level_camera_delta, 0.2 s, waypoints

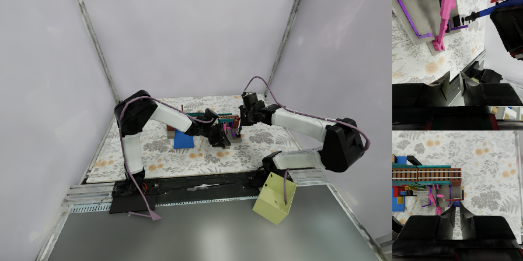R 245 566 669, -5 60 80, 100 -1 7, 9. L 151 619 562, 71 63 32, 69 -71 -14, 28. Camera 707, 0 69 73, 100 0 0

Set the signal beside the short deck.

R499503499500500501491 L500500500500500500501
